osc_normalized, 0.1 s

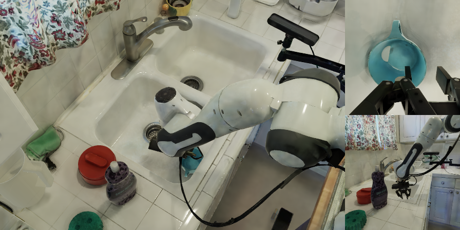R 616 -25 -109, -17 -1 -98, 97 15 -17, 42. Camera 362 481 1007, 28 -48 -83, -87 -50 0

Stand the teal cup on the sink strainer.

[-0.005, -0.004, -0.041, 0.000, 0.000, 0.000, 0.05]
